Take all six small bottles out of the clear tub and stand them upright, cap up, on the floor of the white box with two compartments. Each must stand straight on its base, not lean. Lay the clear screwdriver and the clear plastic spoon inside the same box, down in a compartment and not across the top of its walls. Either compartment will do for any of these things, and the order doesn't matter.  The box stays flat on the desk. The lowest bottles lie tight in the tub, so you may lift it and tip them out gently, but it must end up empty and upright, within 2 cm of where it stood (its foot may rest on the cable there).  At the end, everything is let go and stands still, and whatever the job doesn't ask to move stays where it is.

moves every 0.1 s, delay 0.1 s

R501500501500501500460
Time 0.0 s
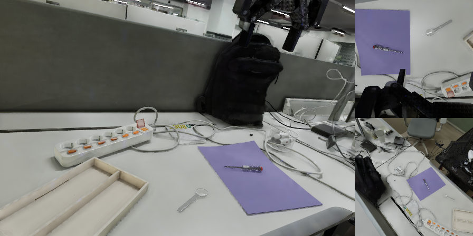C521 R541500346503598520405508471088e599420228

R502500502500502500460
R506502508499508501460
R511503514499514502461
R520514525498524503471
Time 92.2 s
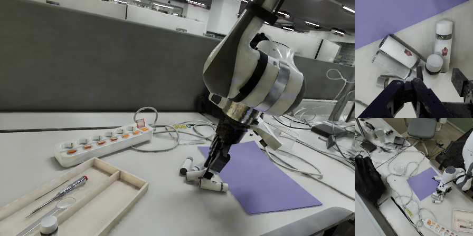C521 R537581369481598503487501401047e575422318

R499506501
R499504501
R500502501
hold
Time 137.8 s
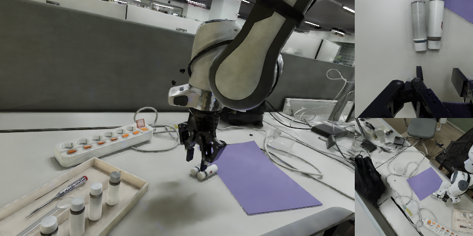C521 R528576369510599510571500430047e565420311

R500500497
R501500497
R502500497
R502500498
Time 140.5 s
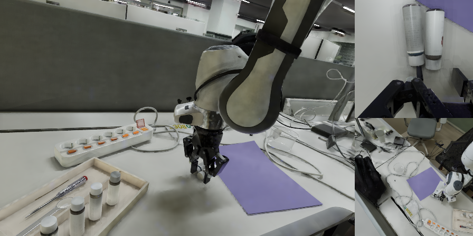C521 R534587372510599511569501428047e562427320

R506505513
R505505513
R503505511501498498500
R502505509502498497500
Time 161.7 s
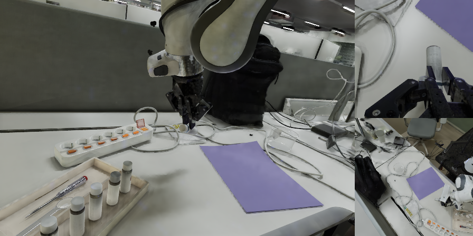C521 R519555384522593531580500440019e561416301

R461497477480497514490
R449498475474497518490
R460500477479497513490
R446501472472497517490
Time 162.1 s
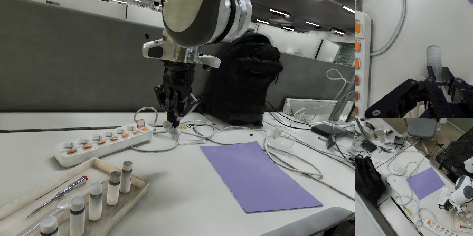C521 R509554380508599514580502441019e561416301

R433501466465496522490
R418500461459495527490
R414499463458495529490
R413499465459495529490
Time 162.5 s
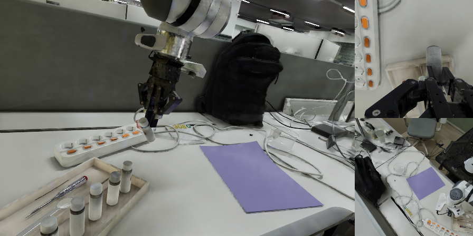C521 R491554373485597480580501440019e560421310

R423505469465495526490
R433509473470496523490e496551554
R449516477477496517490e496546544
R461519479483496513490
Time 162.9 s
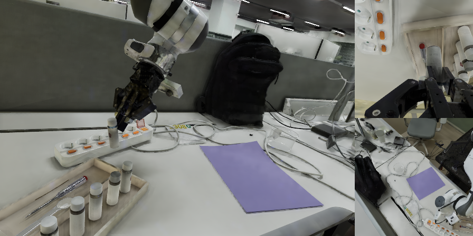C521 R473559367466581453581500441019e557433325

R472518482488496510490
R478515482492496508490
R482505483493497507490
R483497484495497506490
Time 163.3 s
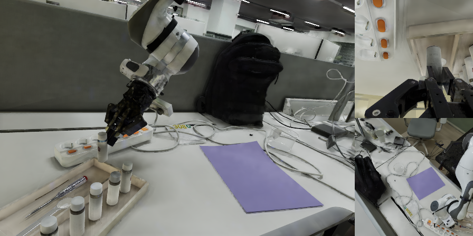C521 R469569366462575446581499442019e556443333

R484491485496497505490
R485487484496497505490
R486486484496497505490
R486487483496497505490
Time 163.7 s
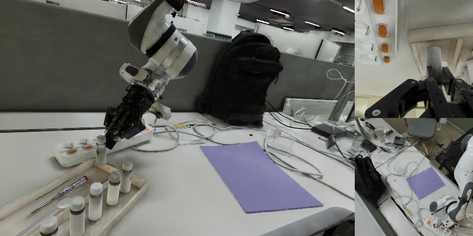C521 R468571367461575446581499442019e556445334

R487487482496497504490
R487488482496497504490
R490489484496497504490
R494492489497498502490
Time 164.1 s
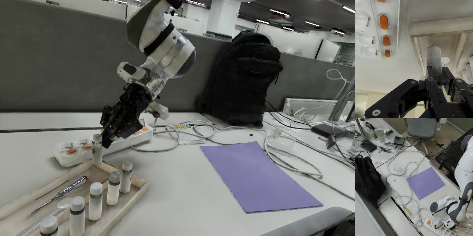C521 R466569364460573444582501443019e556445334

R499495494
R501497498
R501498500
hold
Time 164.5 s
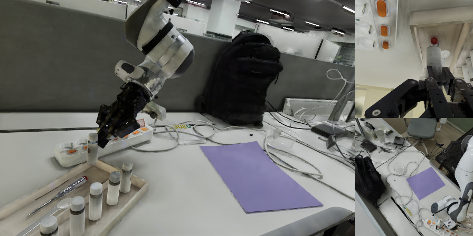C521 R465568362460571442583501444019e556445334

hold
hold
hold
hold
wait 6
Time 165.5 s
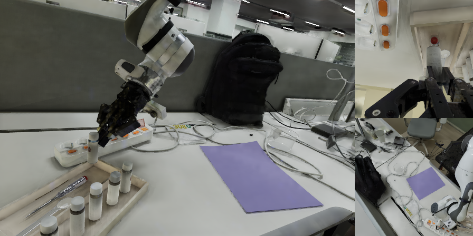C521 R465567363460571442583501444019e556445334

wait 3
R501501499
hold
R502504499
R504507499
R506513499501500500490
R507518499
R507521500502499501490
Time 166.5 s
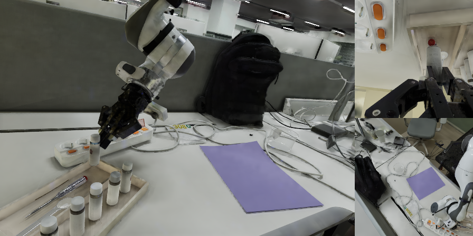C521 R466569362461571442583499444018e555445334

R506525501503499502490
R504525502504499502490
R502524503503499502490
R500519503503499502490
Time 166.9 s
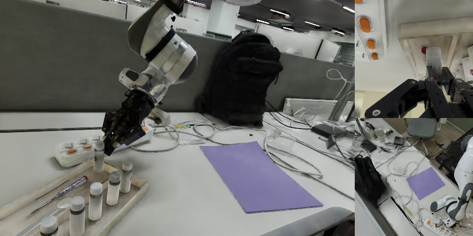C521 R469573361462571442583499444018e556446335

R499515504503499502490
R497512504503500502490
R497511504503500502490
R497510504503500502490
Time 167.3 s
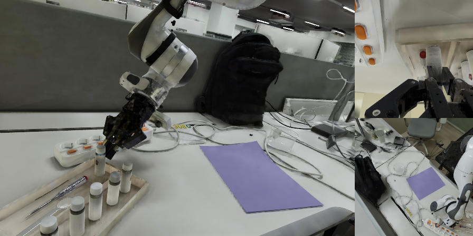C521 R470574361462571442583499444018e556447335

R497510504503499502490
R497508502502499501522
R497506501501500501522
R497503501500500501522
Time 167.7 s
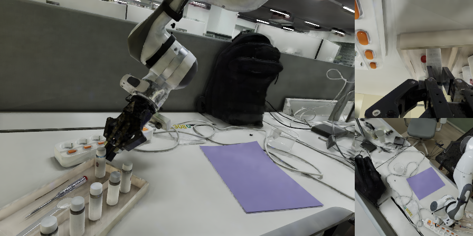C521 R470576362461572443583501445023e555447336

R497501501500500501513
R498499501
R498498502
R499499502
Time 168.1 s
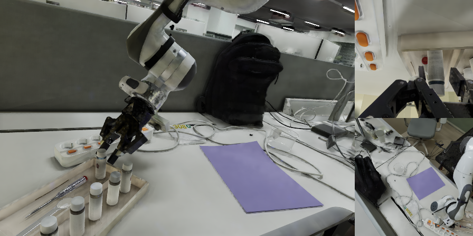C521 R469577361461572443583502445041e555448336

R500499502
R501499502
hold
hold
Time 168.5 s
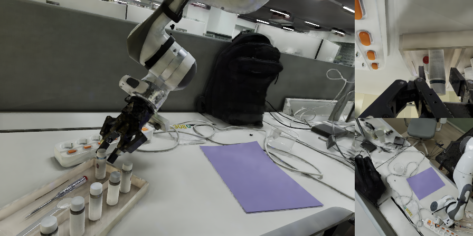C521 R469577362460572443583502444041e555448336

hold
R501498500
R502495502
R507486508
R511477513
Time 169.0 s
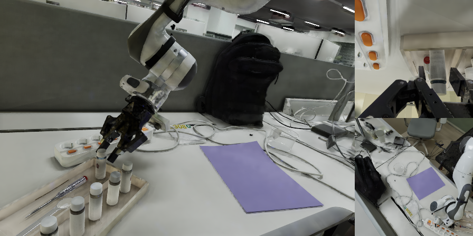C521 R469577363460572444583503444041e556448336

R515466516
R518458517
R518449514
R517444510499499497500
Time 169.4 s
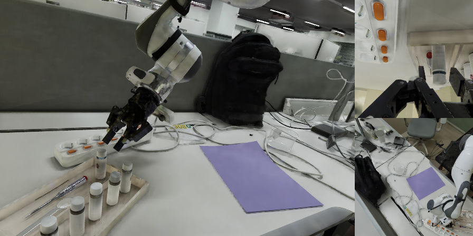C521 R471570369458571444583505444041e558446336

R516444506499499496500
R515446504499499496500
R513458501499499496500
R511471498499500496500
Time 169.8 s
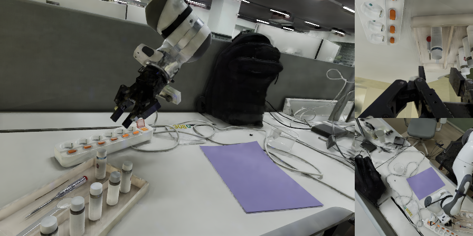C521 R474555373458571444583505445041e561440333

R509483495499500496500
R508491494499500497500
R507494493499500497500
R507494493499500497500
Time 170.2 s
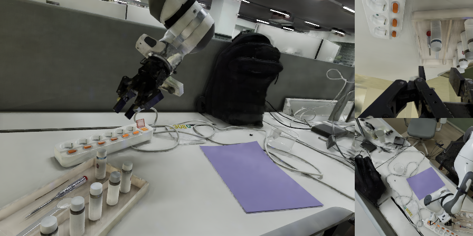C521 R474551374459572444583505445041e562437331

R507494493499500497500
R507494493499500497500
R507495493499500497500
R507496494
R506497496
R504499498
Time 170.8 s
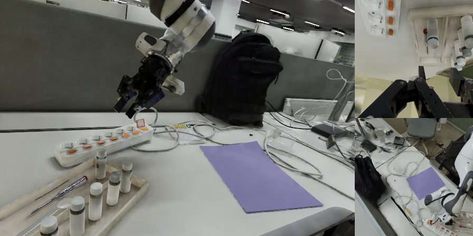C521 R475549373460572443583503445041e562436330

R503500500
hold
hold
R498501500
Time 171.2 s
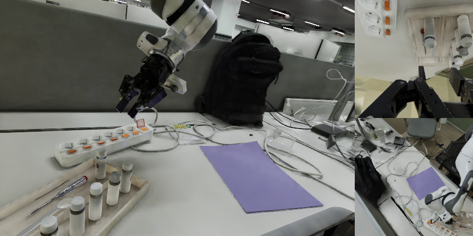C521 R477549372461572443583502444041e563435329

R498501500
R498501500
R498501500
R498501500
R498501500
R498501500
R498501501
R499501501
R499501502
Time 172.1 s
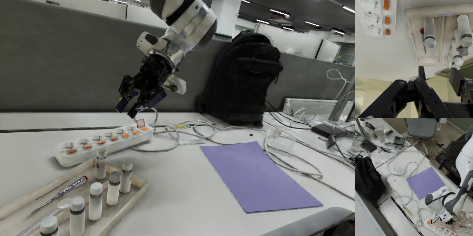C521 R476549372461572443583502445041e563435329

R499501502
R499501502
R499501502
R499501501
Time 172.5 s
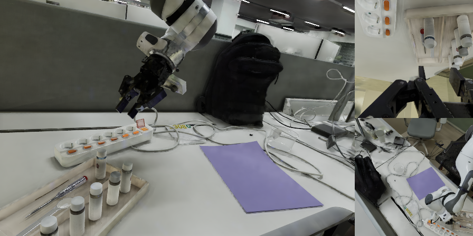C521 R477549372461573443583502445041e563435329

R498500501
R498500501
R498500501
R499500501
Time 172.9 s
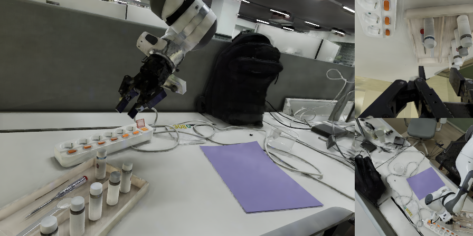C521 R477549372461573443583502445041e563435329

R499500502
R499500502
R499500502
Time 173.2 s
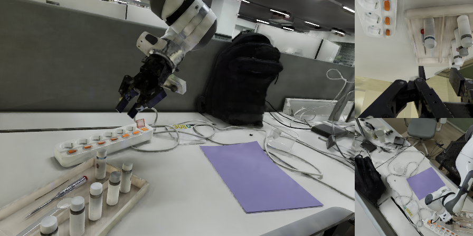C521 R476549372461573443583502445041e562435329

done
